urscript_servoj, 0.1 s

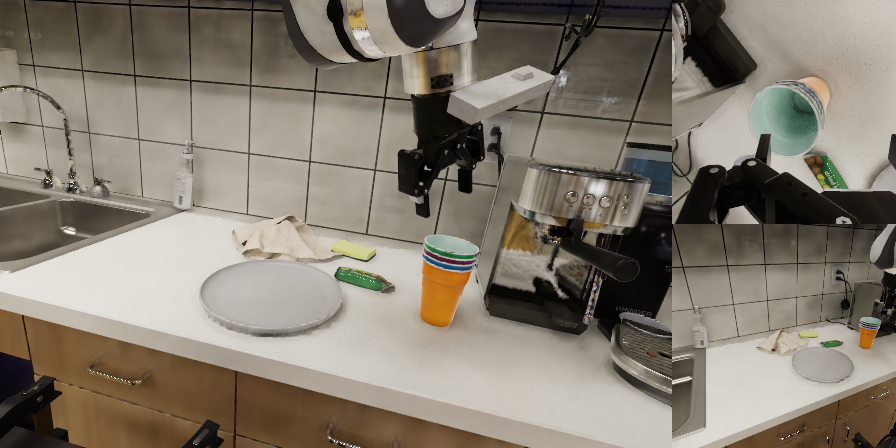R joints 4 7 -37 -132 1 158 -79, 506 -335 231, 26 -24 -93, -65 67 -36, 87. Camera -22 -263 336, 94 16 -29, 20 -97 10
servoj([0.0776, 0.1194, -0.6497, -2.3105, 0.0108, 2.7620, -1.3810])
rq_move(0)

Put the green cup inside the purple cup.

servoj([0.0996, 0.1171, -0.6699, -2.3013, -0.0244, 2.7288, -1.3254])
